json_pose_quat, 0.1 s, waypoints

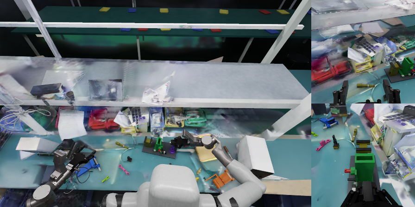R 416 -67 164, 18 87 -46, 98 -20 0, 18. L 261 436 386, 89 -37 -28, -38 -93 3, 70. Camera -52 57 1192, 63 0 -77, 2 -100 1
{"right": {"position": [0.416, -0.067, 0.164], "rotation": [0.327, -0.662, -0.542, -0.401], "gripper": 0.018}, "left": {"position": [0.261, 0.436, 0.386], "rotation": [0.126, 0.787, -0.146, 0.586], "gripper": 0.070}}

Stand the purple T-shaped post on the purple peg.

{"right": {"position": [0.416, -0.067, 0.155], "rotation": [0.327, -0.664, -0.541, -0.400], "gripper": 0.000}}
